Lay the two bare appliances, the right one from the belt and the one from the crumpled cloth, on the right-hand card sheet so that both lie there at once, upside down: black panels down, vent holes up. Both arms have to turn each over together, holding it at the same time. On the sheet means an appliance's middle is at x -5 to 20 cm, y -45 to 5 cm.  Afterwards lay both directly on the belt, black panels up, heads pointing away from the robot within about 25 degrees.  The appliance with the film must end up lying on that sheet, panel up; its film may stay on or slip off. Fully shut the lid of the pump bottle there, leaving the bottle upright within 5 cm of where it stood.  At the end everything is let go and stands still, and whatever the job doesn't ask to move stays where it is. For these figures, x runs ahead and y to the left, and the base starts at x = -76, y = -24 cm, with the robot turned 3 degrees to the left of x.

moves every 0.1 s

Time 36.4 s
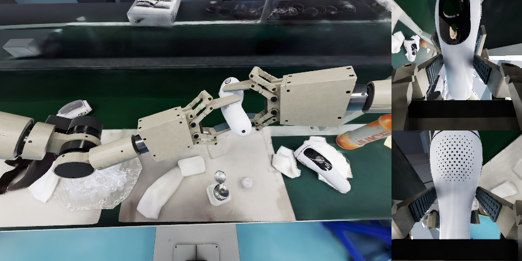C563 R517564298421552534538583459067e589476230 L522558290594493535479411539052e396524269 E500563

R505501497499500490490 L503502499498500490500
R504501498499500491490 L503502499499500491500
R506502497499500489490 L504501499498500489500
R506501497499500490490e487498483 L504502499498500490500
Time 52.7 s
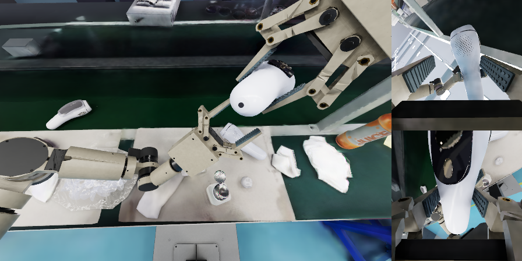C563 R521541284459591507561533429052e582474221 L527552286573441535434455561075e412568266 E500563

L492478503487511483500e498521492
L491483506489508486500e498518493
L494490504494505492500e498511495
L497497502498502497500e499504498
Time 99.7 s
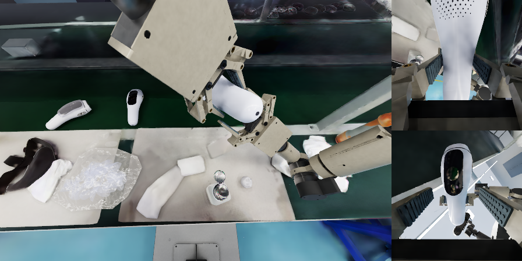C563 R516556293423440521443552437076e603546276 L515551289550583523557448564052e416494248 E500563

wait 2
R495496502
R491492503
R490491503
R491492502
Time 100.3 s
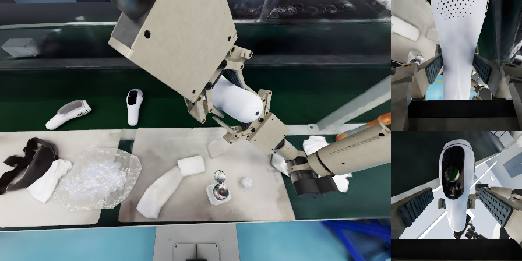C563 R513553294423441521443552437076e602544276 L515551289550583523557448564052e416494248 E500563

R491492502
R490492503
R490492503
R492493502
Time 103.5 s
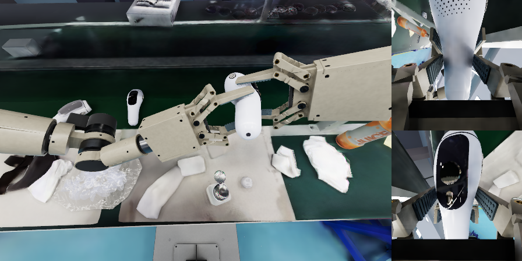C563 R520553293417549527535583458063e596472224 L525547284593473524465417542051e395535271 E500563

R503499499501501490490 L501501500499501490500
R503499499501501491490e484497481 L502501500499501491500
R504500498500501489490 L502500499499502489500
R504500498500501489490 L502501499499502490500
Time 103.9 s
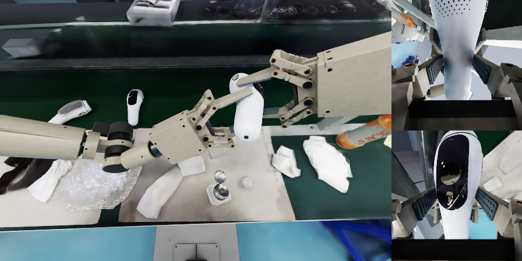C563 R522553292427562529548577457063e589471215 L526547284588458522452424543051e400546271 E500563

R502499499500501494490 L501502500499500494500
R502500499500501494490 L501501500499500494500
R503500499500501492490 L502500500499501492500
R503499499500501493490 L502501500500501493500
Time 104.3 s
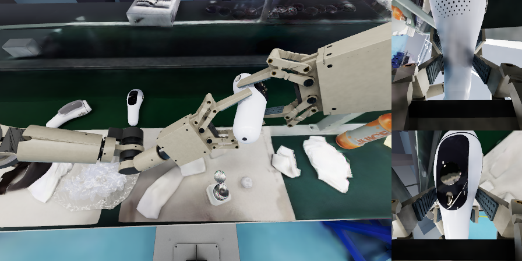C563 R523554292434569530555571456063e584471210 L526546284583448522445429544052e405554270 E500563

R502500498500501493490 L501501499499502494500
R502500499500501494490 L501501499499501495500
R502499499500500495490 L501501500499501495500
R502499499499500495490 L501501500499501494500
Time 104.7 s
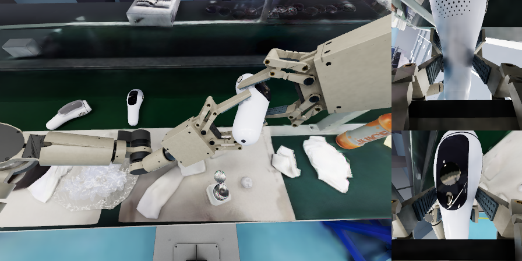C563 R524554291441575530561565455063e579472207 L526546283578441521439435546052e409559269 E500563

R502500499499501494490 L501501500499501494500
R502500499500501494490 L501501500499501494500
R502500499500501494490 L502501500499501494500
R502500499499501494490e498500498 L502500500499501495500
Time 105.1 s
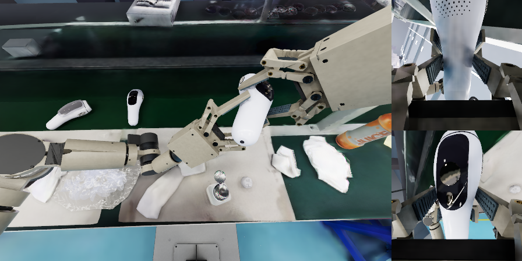C563 R525554291450581531566559454063e575474205 L527546283573434520434442547052e415565266 E500563

R502499499499501494490e501499499 L501500499499501495500
R501499499500501495490 L501501499499501494500
R502500499500501495490 L501501500499501494500
R501500499499500496490 L501500500499501496500
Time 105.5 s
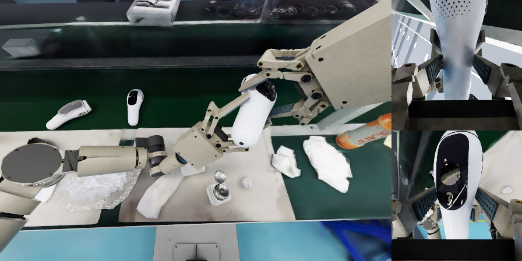C563 R526554291457585530570553452063e574474204 L527546283567428520430448548052e419569264 E500563

L501501500499500499524
Re505498501 L501501500500500500524
Re505497500 L500500500500501500517
hold
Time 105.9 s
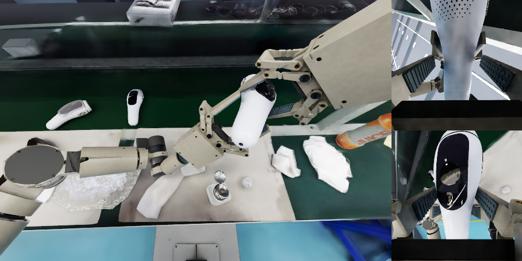C563 R526554290457585530571552452063e574474205 L527546283567428520430448549075e420570263 E500563

hold
hold
hold
hold
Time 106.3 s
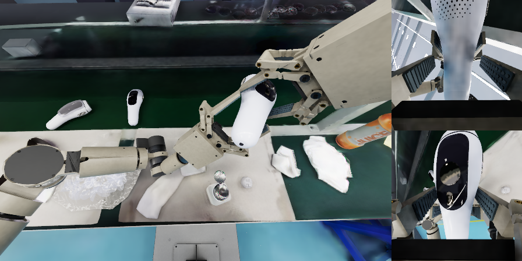C563 R526554291457585530571552452063e575474205 L527546283567428520430448549075e420570263 E500563

hold
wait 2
R512487503
R523475506
R526472508
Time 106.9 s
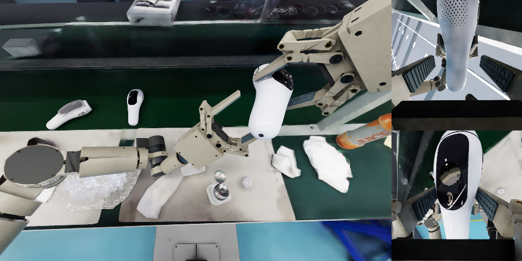C563 R533547292457586529571552452063e578472205 L527546283567428520430449549075e420570263 E500563

R526472508
R514485505
R503497502
hold
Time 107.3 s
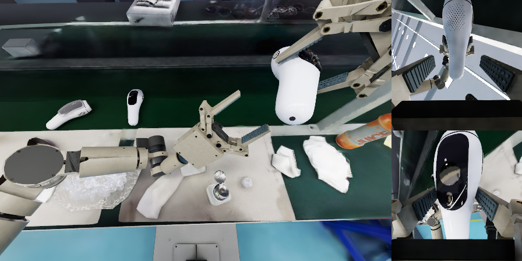C563 R538541294457585530571552453063e583471207 L527546283567428520430449549075e420570263 E500563

hold
R504505505499501501490e504499505
R517519517498502503490e516499520
R533538528496503504490e530500538
R546558531493505505490e541506552
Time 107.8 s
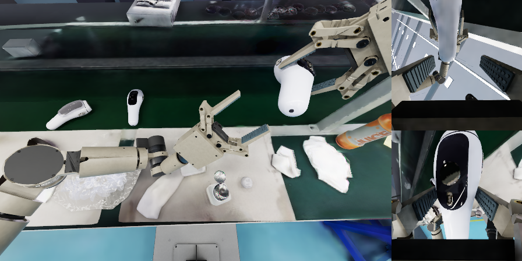C563 R548554303455585528566553447063e591472218 L527546283567428520430448549075e420570263 E500563

R555575526491506504490e546514557
R558585515489507502490e547522556
R554584503490507501490e544526547
R544569494492505500490e535524534
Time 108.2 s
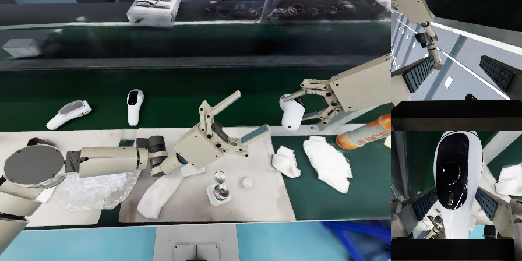C563 R572589309455587521559546434063e610480240 L527546283567428520430448549075e420570263 E500563

R526542492494503499490e521516519
R509515496e508506507
R501502499
hold
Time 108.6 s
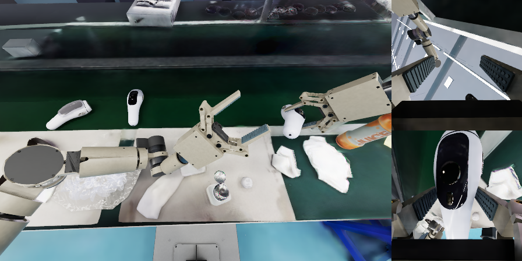C563 R577596308456588518559543431063e614484245 L527546283567428520430448549075e420570263 E500563

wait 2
R505504507502499498490e499503504
R518516524505495492490e491511515
R530529542509489485490e481522527
R535537555513483479490e474532534
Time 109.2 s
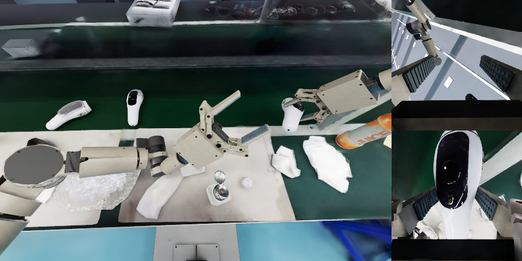C563 R587605322469592524574539445063e608492252 L527546283567428520430448549075e420570263 E500563

R530540561514478476490e469541536
R515539561514473476490e467547533
R498536556513471478490e468549527
R484531545511472482490e472545520
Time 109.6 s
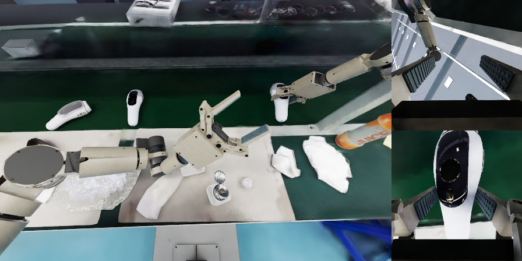C563 R590621349489592537598516488062e595510265 L527546283567428520430448549075e420570263 E500563

R478524532508477487490e479536512
R483514517504486492490e487522506
R493506505501495497490e495508502
hold
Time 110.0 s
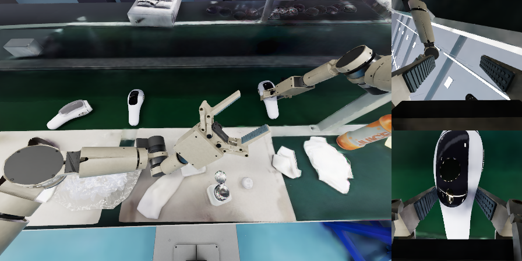C563 R585626355491591540600507506062e590520268 L527546283567428520430448549075e420570263 E500563

hold
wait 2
R500506498498500502490
R500511496495501503490
R500513496494501503490
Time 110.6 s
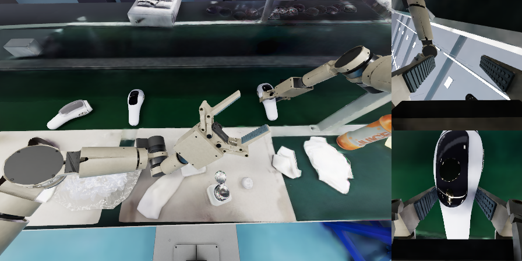C563 R584629354489593536599510505062e592523269 L527546283567428520430448549075e420570263 E500563

R500511497495500502490
R501508499
R501507501
R500503500500500500515
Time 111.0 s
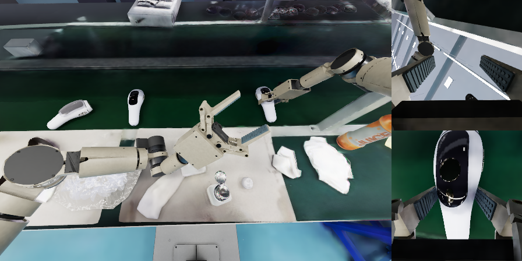C563 R585633354488594533599511505062e593527271 L527546283567428520430448549075e420570263 E500563

R500500500500500500515
R500500500500500500513
hold
hold
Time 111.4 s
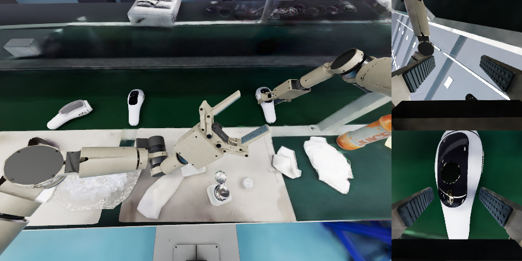C563 R585633354488594533599511505076e593526271 L527546283567428520430448549075e420570263 E500563

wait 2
R501494498
R502488496
R502479493
R503472491
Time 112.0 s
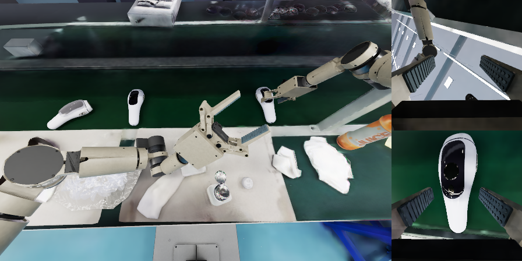C563 R586626351488594532599511505076e593519268 L527546283567428520430448549075e420570263 E500563

R504465495505499504500
R504461498509499508500
R503459497509499509500
R504458497509499509500
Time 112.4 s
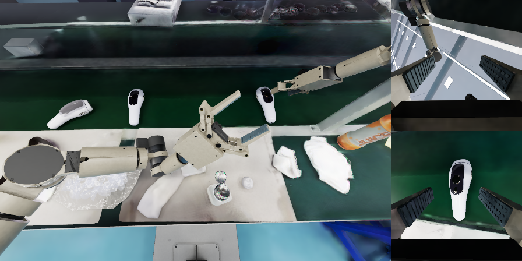C563 R588609349477587543597521509076e600504263 L527546283567428520430448549075e420570263 E500563

R502476499504500506500
R500495500
hold
hold
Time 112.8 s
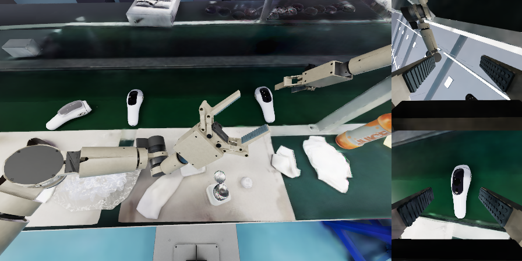C563 R588605349474586545596525509076e604501261 L527546283567428520430448549075e419569264 E500563

hold
L500503500503499502500e498498502
L500512499510497508500e492493506
L498526501519495516500e485485510
L492540508527494522500e478477514
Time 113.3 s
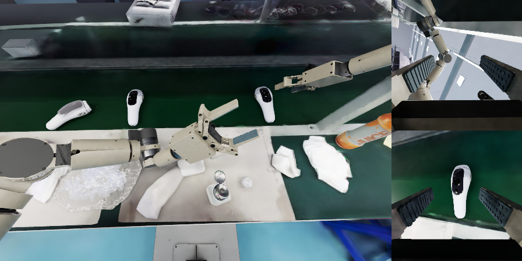C563 R588605349474586545596525509076e604501261 L526555283578438509439427532075e414564267 E500563

L482553519534492527500e473471515
L467564534539490532500e467465514
L447571549542489535500e461459512
L422570564543489538500e458456508
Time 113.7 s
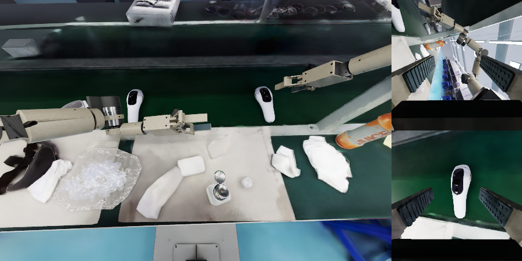C563 R588605349474586545596525509076e604501261 L507586300599486498486405471075e399549272 E500563

L397563575542488539500e455452503
L375550579539489539500e455454496
L358536573534490539500e454456491
L349521560530491537500e455459485
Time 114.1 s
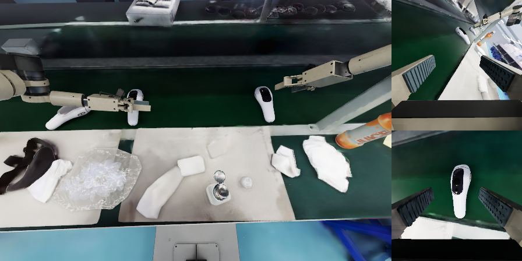C563 R588605349474586545596525509076e604501261 L448608332588543521543447427075e379529269 E500563

L350510544524492534500e458464482
L360502527518492530500e462470480
L377499512513494525500e467476480
L401497501509496519500e474484483
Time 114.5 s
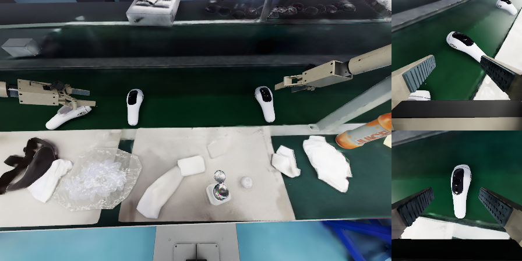C563 R588605349474586545596525509076e604501261 L390610341560568543565491424075e364517261 E500563

L429498497505497514500e482488486
L461498497502498508500e490493492
L488499499e496497497
L499500500
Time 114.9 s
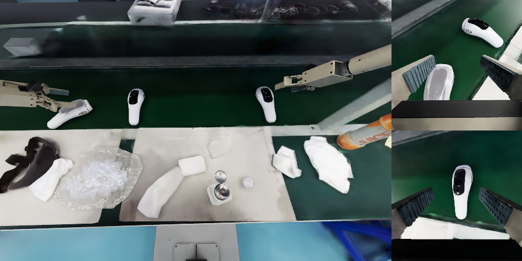C563 R588605349474586545596525509076e604501261 L375609340551572546567500426075e359515258 E500563

L500499500
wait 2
L472517491499500509500e498502500
L418544471495500524500e495505501
L412543466493500525500e495506501
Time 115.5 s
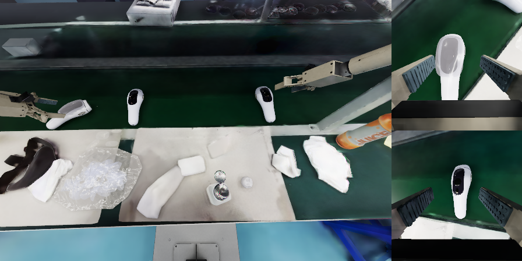C563 R588605349474586545596525509076e604501261 L353621332533584542566512426075e358516258 E500563

L461518483496500511500e497503500
L494502497
hold
hold
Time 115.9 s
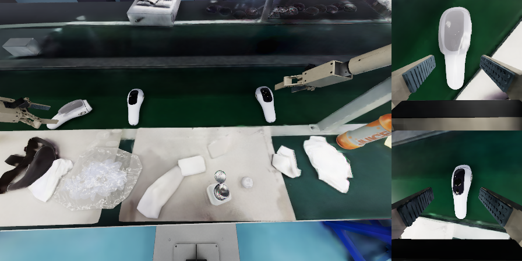C563 R588605349474586545596525509076e604501261 L347624330529587541565514425075e358517259 E500563

hold
L502504504
L504508508500502501500
L504509509
L504509508500502500500e512515512
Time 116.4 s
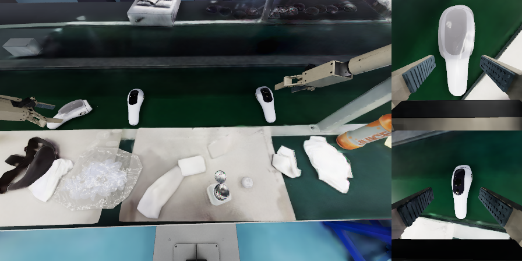C563 R588605349474586545596525509076e604501261 L349627333529587540563514424075e359521261 E500563

L504510506e513514512
L503513505
L504512505
L504511505
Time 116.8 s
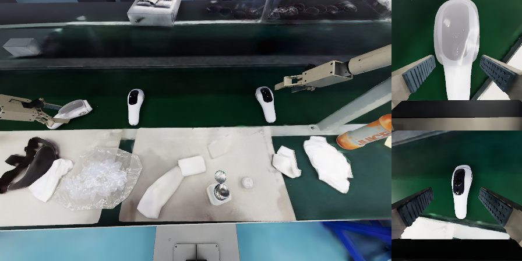C563 R588605349474586545596525509076e604501261 L350632336529587540563514423075e362527264 E500563

L503508504
L502506502
L501503501500500500460
L500500500500500500460
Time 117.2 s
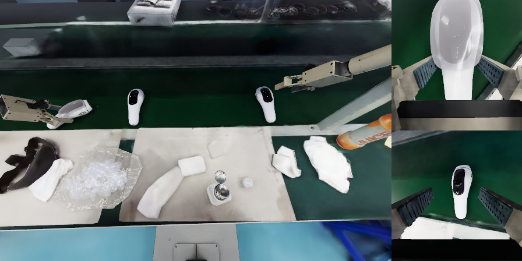C563 R588605349474586545596525509076e604501261 L351634337529587540563514423063e363529265 E500563

L500500500500500500460
L500500500500500500460
L500500500500500500460
L500500500500500500460
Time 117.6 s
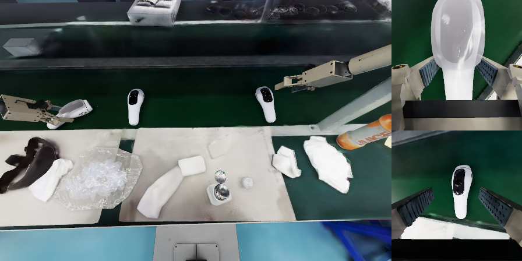C563 R588605349474586545596525509076e604501261 L351634337529587540563514423060e363529265 E500563

L500493500
L500486500
L500479501
L500475501
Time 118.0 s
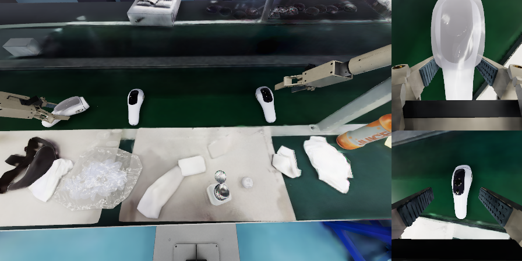C563 R588605349474586545596525509076e604501261 L351627336529587540563514423060e364523264 E500563

L515473506507496502490
L531471510513493503490e521447487
L536467510514494503490e519452483
L534468510514494504490
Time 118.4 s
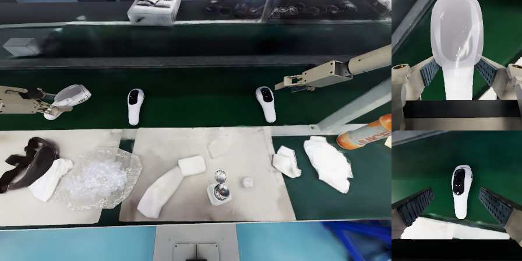C563 R588606349474586545596525509076e604501261 L363614341520579558568531434059e368506258 E500563

L536468510514493503490
L536469510514493503490
L536469509514494503490
L537469509514494502490
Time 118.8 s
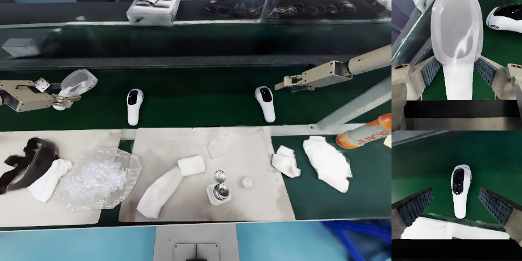C563 R588605349474586545596525509076e604501261 L377603345508567574571548449058e355503247 E500563

L539464509516492501490e453554491
L538459512518491502490e495533511
L525481506509497501490
L508499500
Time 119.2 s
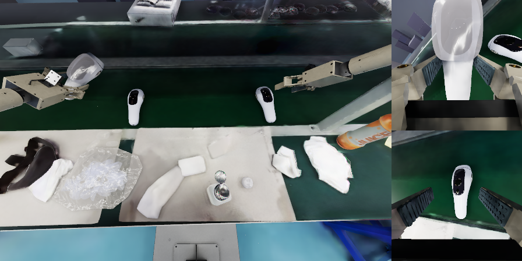C563 R588605349474586545596525509076e604501260 L389592349500553585574557464056e347516247 E500563

hold
hold
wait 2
L503499500500500499490e502499501
L512499499499498497490e509495506
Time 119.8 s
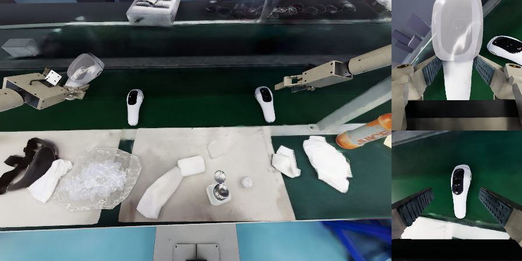C563 R588605349474586545596525509076e604501261 L390591348500553585575556465056e348515248 E500563

L524501497497496494490e520491512
L536503495495495492490e530487516
L546505490493493491490e540485518
L555509483492492490490e548486519
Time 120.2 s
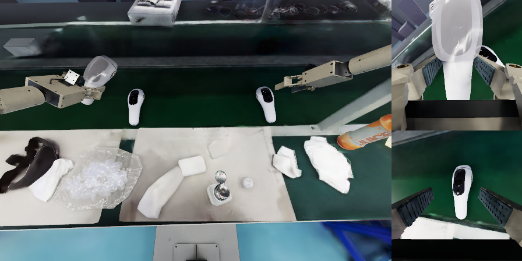C563 R588605349474586545596525509076e604501261 L408594345500561579585542468057e363510255 E500563

L561514475491491490490e554487517
L563520466490490490490e559490515
L563524457489490491490e561493510
L560527449488490492490e562497506
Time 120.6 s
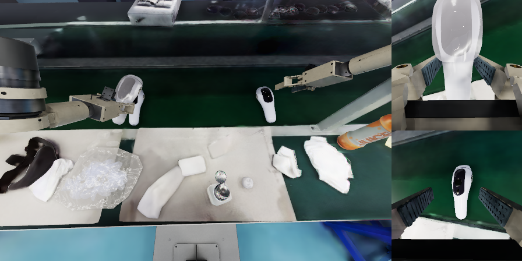C563 R588606349474586545596525509076e604501261 L435603328498574568595523479057e388506260 E500563

L554529444489489494490e560501502
L545529442489490496490e556504499
L537527444490491498490e548505495
L526522451492492499490e540506495
